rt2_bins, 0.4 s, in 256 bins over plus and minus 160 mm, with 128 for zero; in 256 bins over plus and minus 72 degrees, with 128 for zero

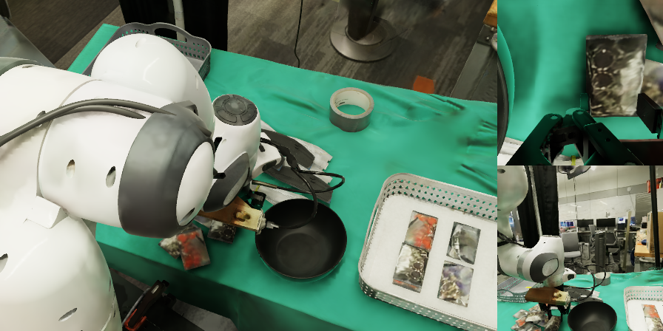R 414 109 8, -1 6 -100, -33 94 5, 47. Camera 10 -227 961, 45 32 -83, 58 -82 0

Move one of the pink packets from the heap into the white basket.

0 128 128 128 128 128 128 153
